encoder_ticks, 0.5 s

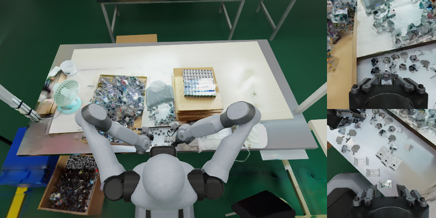R joints -115 -63 63 128 138 -22 21, 325 -87 59, 13 15 -98, 68 -73 -2, 46. L joints 128 65 -62 -127 -142 -23 -46, 416 98 31, 54 -9 -84, -19 -98 -1, 21. Camera -135 -1 1319, 52 -1 -86, -3 -100 -1
742,1334,2766,3503,3618,1800,2293,46,3507,2790,1348,601,436,1790,1519,21

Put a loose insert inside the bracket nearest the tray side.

810,1415,2710,3525,3579,1788,2208,46,3439,2778,1325,592,398,1925,1552,0
